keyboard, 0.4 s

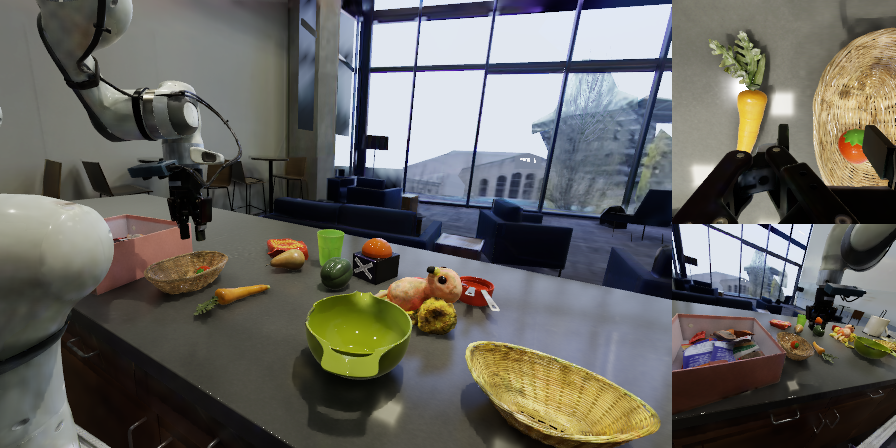R -336 227 757, 8 99 -9, -84 12 53, 59. Camera 382, 1 23 97, 100 -4 0

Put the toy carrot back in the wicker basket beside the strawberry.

> d41 f12 s11 i2 e2 j1 x1
